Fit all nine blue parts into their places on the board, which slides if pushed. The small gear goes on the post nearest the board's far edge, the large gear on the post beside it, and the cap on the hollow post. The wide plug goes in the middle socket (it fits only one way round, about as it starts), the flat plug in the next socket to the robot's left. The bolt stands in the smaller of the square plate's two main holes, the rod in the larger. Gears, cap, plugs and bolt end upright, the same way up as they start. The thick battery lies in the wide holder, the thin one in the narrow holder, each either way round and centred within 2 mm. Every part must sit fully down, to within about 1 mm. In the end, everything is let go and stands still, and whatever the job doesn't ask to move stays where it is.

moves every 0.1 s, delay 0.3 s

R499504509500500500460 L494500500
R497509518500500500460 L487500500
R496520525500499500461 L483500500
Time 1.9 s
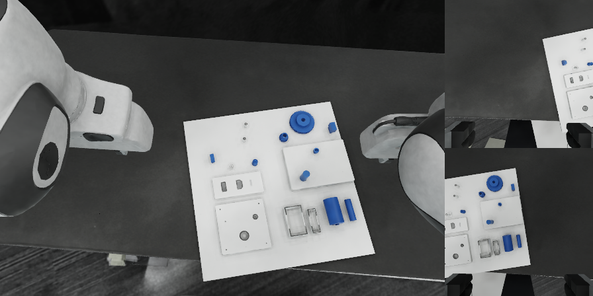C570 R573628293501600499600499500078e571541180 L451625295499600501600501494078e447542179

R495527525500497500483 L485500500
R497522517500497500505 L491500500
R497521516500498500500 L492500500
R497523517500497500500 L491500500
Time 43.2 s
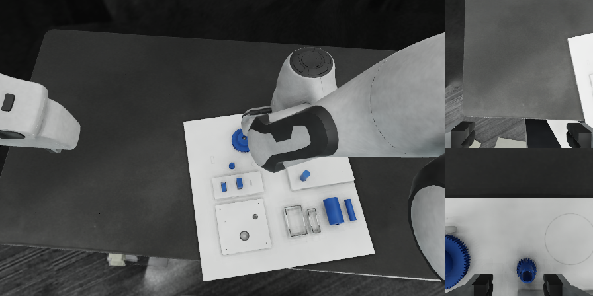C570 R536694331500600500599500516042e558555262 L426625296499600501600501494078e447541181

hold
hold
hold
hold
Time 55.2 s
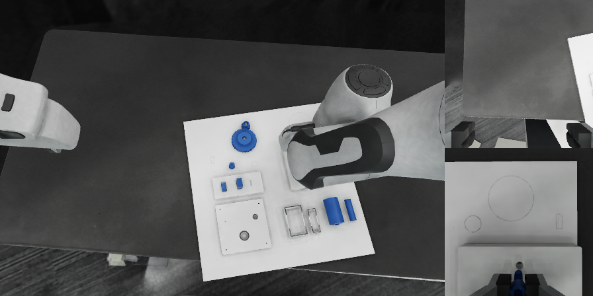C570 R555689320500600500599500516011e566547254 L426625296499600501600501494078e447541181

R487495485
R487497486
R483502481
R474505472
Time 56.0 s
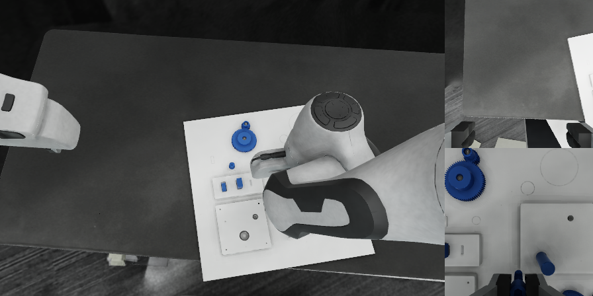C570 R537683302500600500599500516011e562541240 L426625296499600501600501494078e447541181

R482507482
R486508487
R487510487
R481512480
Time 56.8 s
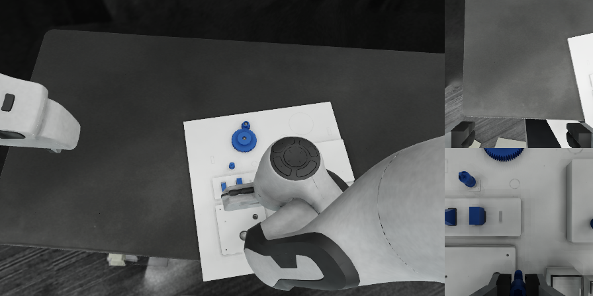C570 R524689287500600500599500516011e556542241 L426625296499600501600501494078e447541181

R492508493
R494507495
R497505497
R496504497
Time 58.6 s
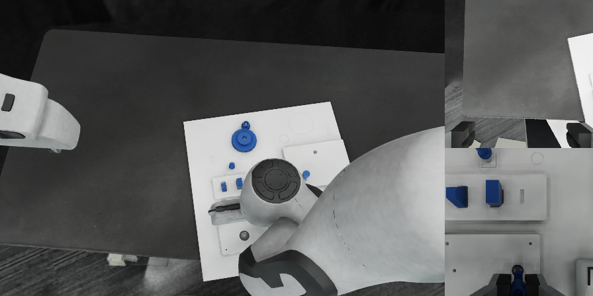C570 R519696282500600500599500516011e550545244 L426625296499600501600501494078e447541181

R500502500
R500502500
R500503500
R500505500
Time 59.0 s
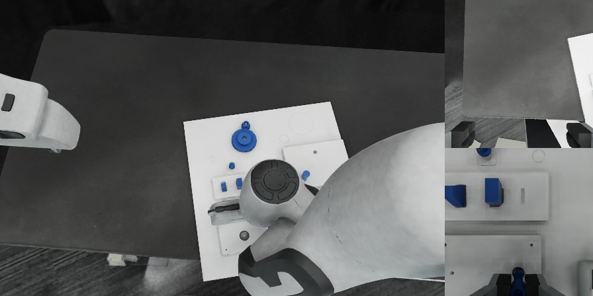C570 R519696282500600500599500516011e549546245 L426625296499600501600501494078e447541181

R500508500
R500506500
R500502500
R500500500
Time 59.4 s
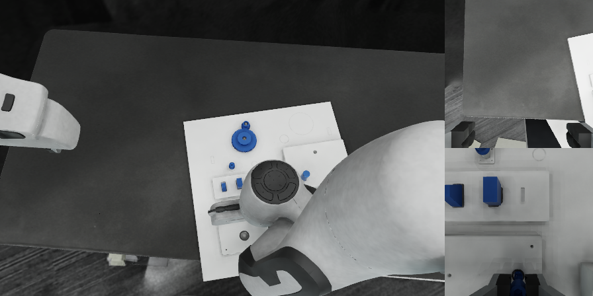C570 R519698282500600500599500516011e548547246 L426625296499600501600501494078e447541181

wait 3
R500500500500500500533
R500500500500500500533
R500500500500500500530
R500500500500500500508
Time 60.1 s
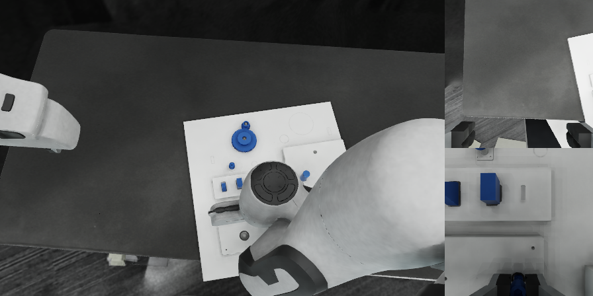C570 R519698282500600500599500516014e547548247 L426625296499600501600501494078e447541181

hold
hold
hold
hold
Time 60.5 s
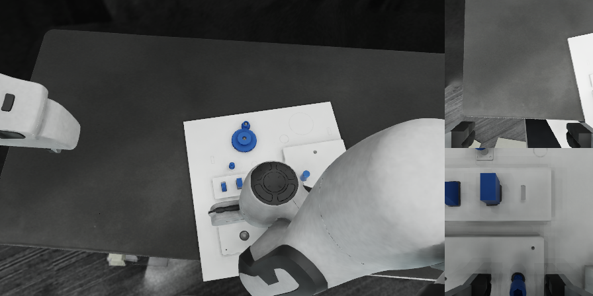C570 R519698282500600500599500516043e547548247 L426625296499600501600501494078e447541181

hold
R500490500
R500480500
R512474500
R524476500
R535487501
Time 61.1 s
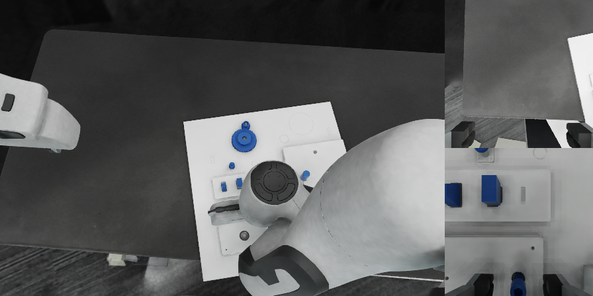C570 R519695283500600501599500516042e550546245 L426625296499600501600501494078e447541181

R536492502
R534496501
R534497502
R535498502500499500500
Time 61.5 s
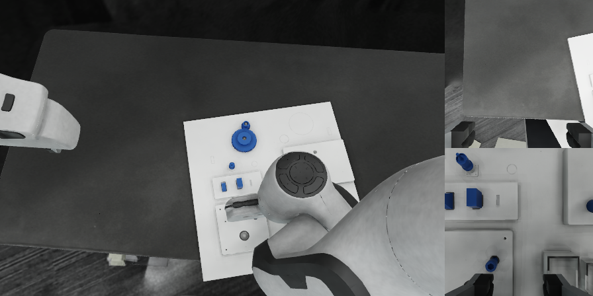C570 R531688283500600500599500516042e559540237 L426625296499600501600501494078e447541181

R534499502
R534502503
R531503502
R527504501
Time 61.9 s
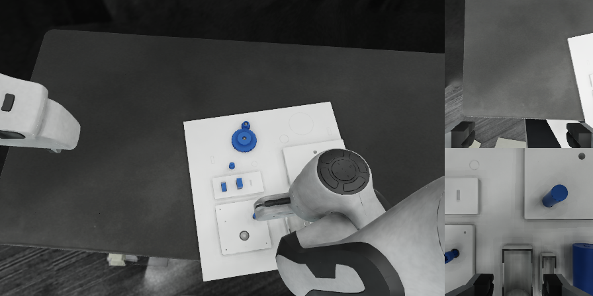C570 R545687284501600500599500516042e564539236 L426625296499600501600501494078e447541181

R521504501
R511502501
R509504501
R509505501
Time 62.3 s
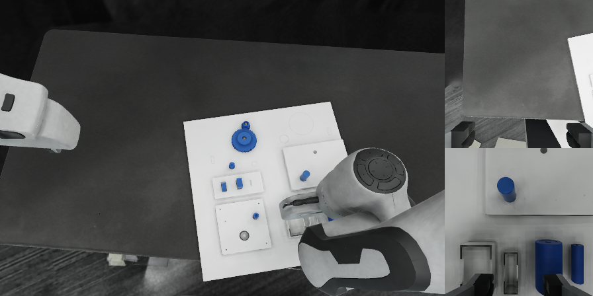C570 R555688284500600500599500516042e567539236 L426625296499600501600501494078e447541181

R512506501
R510504501
R507503501
R506503501
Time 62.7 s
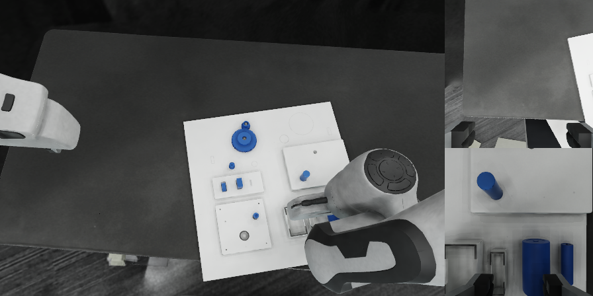C570 R559690284500600500599500516042e568540239 L426625296499600501600501494078e447541181

R508504501
R508504502
R505502501
hold
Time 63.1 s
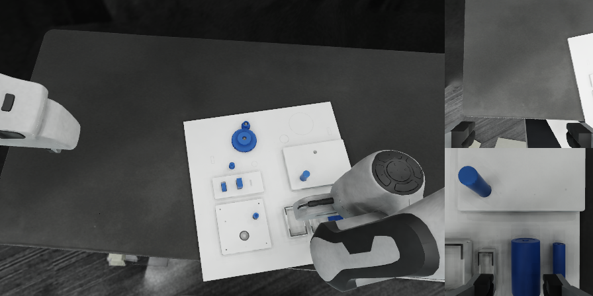C570 R562691284500600500599500516042e569540241 L426625296499600501600501494078e447541181

hold
hold
R500505500
R500510500
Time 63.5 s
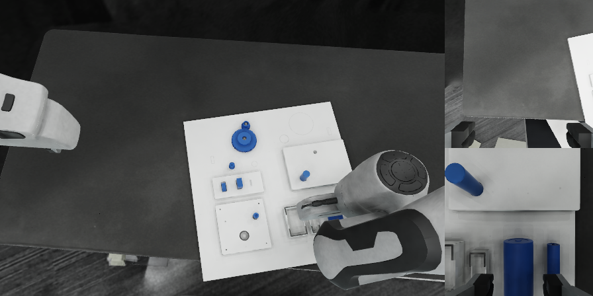C570 R563692285500600500599500516042e569541243 L426625296499600501600501494078e447541181

R500512500
R500509501
R500506501
R500506501
R500508501
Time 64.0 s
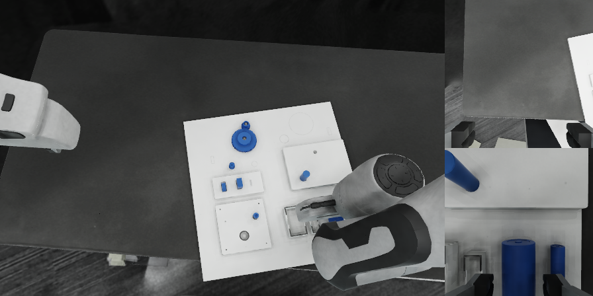C570 R563695285500600500599500517042e568543247 L426625296499600501600501494078e447541181

R500508501
R500505500
R500502500
hold
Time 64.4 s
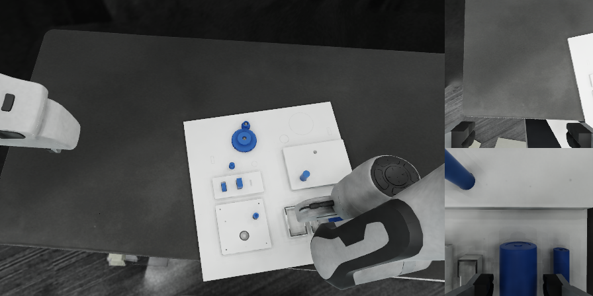C570 R563698285500600500599500517042e568545250 L426625296499600501600501494078e447541181

hold
hold
R500500500500499500460
R500500500500499500460
R500500500500500500468
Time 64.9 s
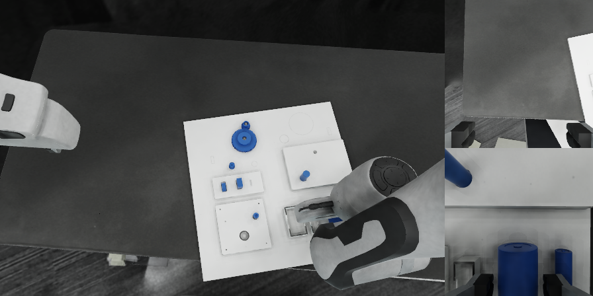C570 R563698285500600500599500517042e567546252 L426625296499600501600501494078e447541181

R500500500500500500468
R500500500500500500468
R497492500
R495484499
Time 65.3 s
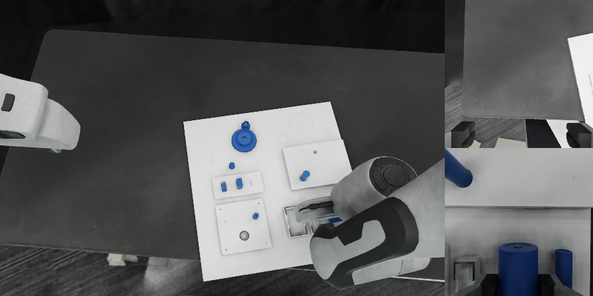C570 R563698285500600500599500517032e567546251 L426625296499600501600501494078e447541181

R484478495
R475480491
R468488490
R471494491
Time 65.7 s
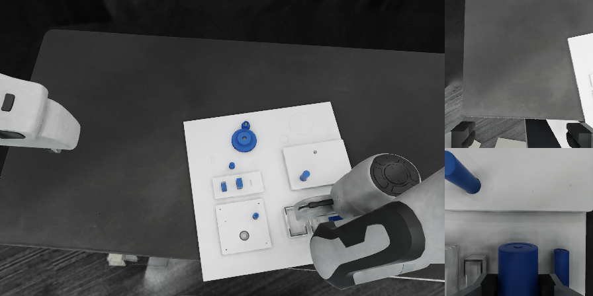C570 R562695285500600500599500517032e567543247 L426625296499600501600501494078e447541181

R478498493
R483498495
R491498497
R492501498
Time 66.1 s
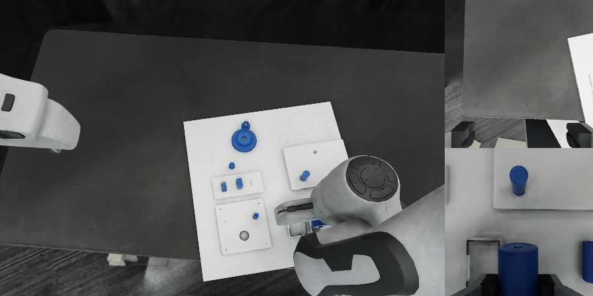C570 R549690281500600500599500517032e564540238 L426625296499600501600501494078e447541181

R493503498
R490504498
R492504498
R494503499
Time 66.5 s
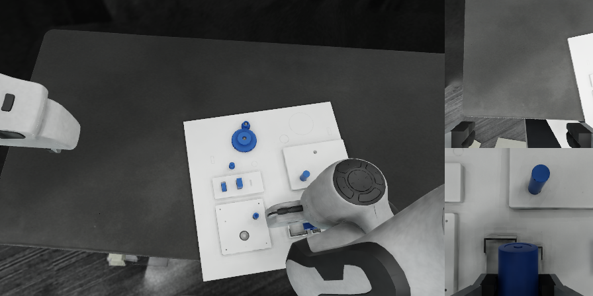C570 R546690281500600500599500517032e563539237 L426625296499600501600501494078e447541181

R494503498
R493503499
R495503499
R498502500
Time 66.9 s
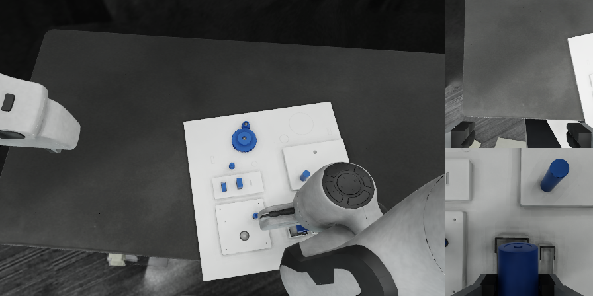C570 R542691280500600500599500517032e561540238 L426625296499600501600501494078e447541181

hold
hold
hold
hold
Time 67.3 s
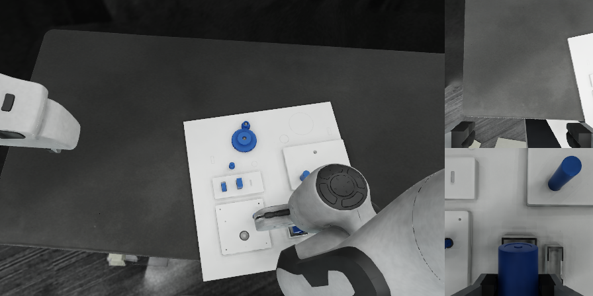C570 R541691279500600500599500517032e560541240 L426625296499600501600501494078e447541181

R500503500
R500506500
R500508500
R499507501
R499507501
R500507500
R500507500
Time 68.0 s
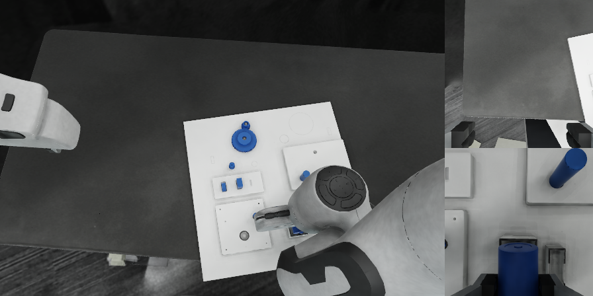C570 R541694279500600500599500517032e558542243 L426625296499600501600501494078e447541181

R500506500
R499506501
R499506500
R500504500
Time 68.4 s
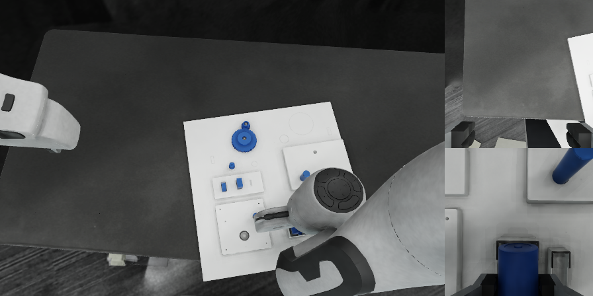C570 R541696279500600500599500517032e557544246 L426625296499600501600501494078e447541181

hold
hold
hold
R500499500500501500514
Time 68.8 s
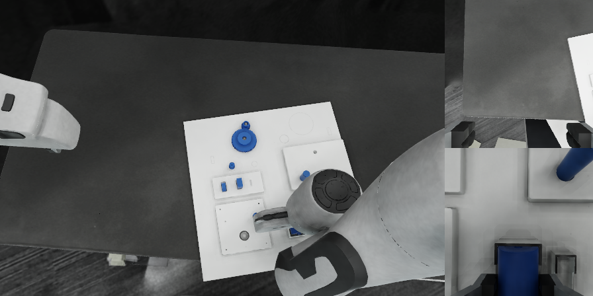C570 R541698279500600500599500517032e556546248 L426625296499600501600501494078e447541181

R500499500500501500511
R500499500500500500511
hold
hold
hold
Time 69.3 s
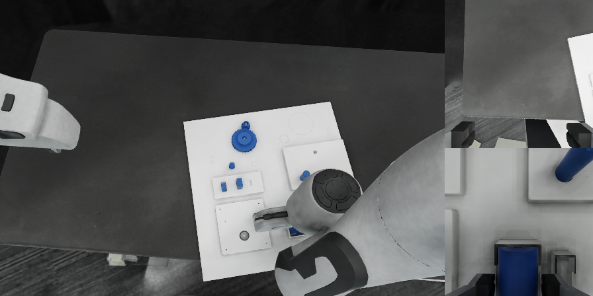C570 R541698280500600500599500516043e556545248 L426625296499600501600501494078e447541181

hold
R500491500
R500483500
R501472500
R504469500
R518480503
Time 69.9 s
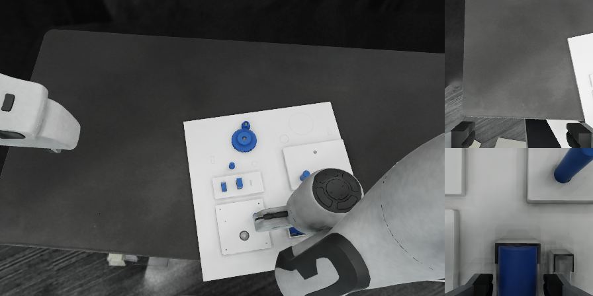C570 R541695280500600500599500517042e558543243 L426625296499600501600501494078e447541181

R531494506
R531504507
R529507508
R528508508
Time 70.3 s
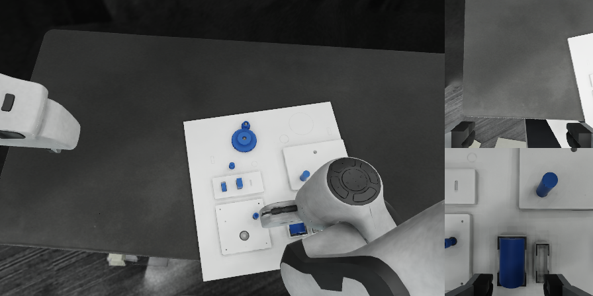C570 R547686280500600500599500516042e565538232 L426625296499600501600501494078e447541181

R528509507
R527510508
R521509507
R520510507
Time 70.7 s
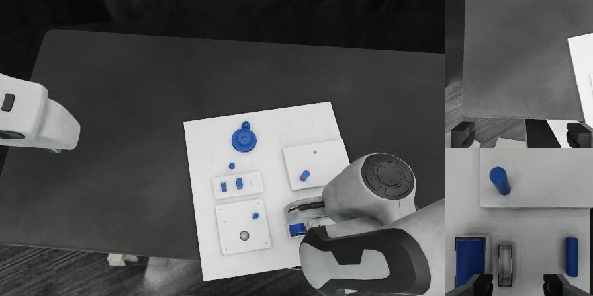C570 R560689283500600500599500516042e567539236 L426625296499600501600501494078e447541181

R517509506
R508505504
R506505502
R506506502
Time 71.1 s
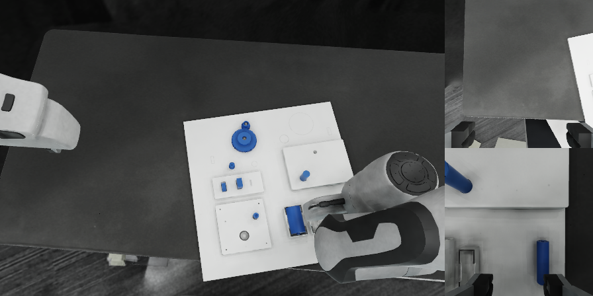C570 R568692285500600500599500516042e570541242 L426625296499600501600501494078e447541181

R508507503
R507506503
R506505503
R506505502
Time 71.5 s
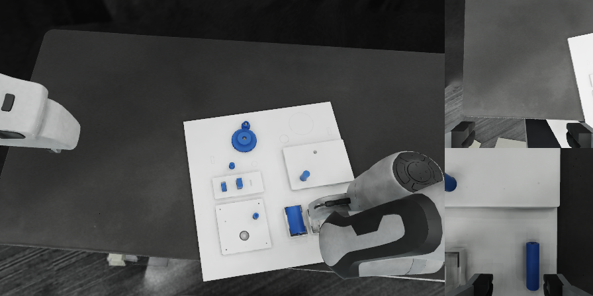C570 R571694285500600500599500516042e571542245 L426625296499600501600501494078e447541181

R507505503
R505504502
R503502502
R501502501
